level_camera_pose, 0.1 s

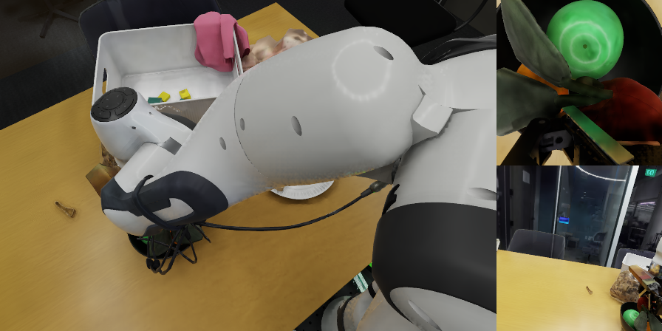R -191 689 296, 0 100 0, -65 0 76, 64. Camera 763, 0 87 49, 100 0 0
R452672324500600500435500576064

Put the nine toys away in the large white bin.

R452666324500600500435500576023
